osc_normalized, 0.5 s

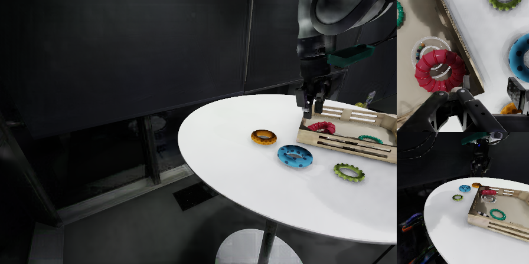R 579 -11 122, -15 -10 -98, -1 99 -10, 51. Camera 284 561 360, 77 -43 -47, -51 -86 -4

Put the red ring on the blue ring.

[0.060, -0.314, -0.082, -0.026, 0.011, -0.044, -0.15]
